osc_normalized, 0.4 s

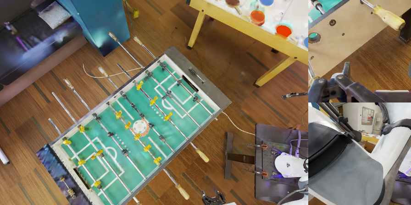R 626 245 191, 36 -67 -64, -93 -25 -27, 88. Camera 1045 -2 1396, 4 -25 -97, -99 -16 0

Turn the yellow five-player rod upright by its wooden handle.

[0.127, 0.236, -0.103, -0.154, 0.099, 0.251, -0.99]
